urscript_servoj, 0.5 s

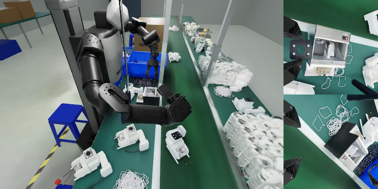R joints -61 -58 72 -76 -17 -39 74, 418 -201 200, -17 62 -77, 71 62 34, 64. L joints -64 78 -75 -138 51 51 -33, 301 147 196, 0 -53 -85, -99 -14 9, 44. Camera 347 -840 819, -10 78 -62, 99 13 0
servoj([-1.0639, -1.0048, 1.2607, -1.3330, -0.2910, -0.6887, 1.3002]) # right
rq_move(79) # right
servoj([-1.1113, 1.3557, -1.3020, -2.4128, 0.8972, 0.8939, -0.5807]) # left
rq_move(132) # left

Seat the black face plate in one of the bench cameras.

servoj([-0.9972, -1.0071, 1.2189, -1.3473, -0.3369, -0.7652, 1.2617]) # right
rq_move(77) # right
servoj([-1.0646, 1.4281, -1.2904, -2.3998, 1.0184, 0.7405, -0.5141]) # left
rq_move(151) # left
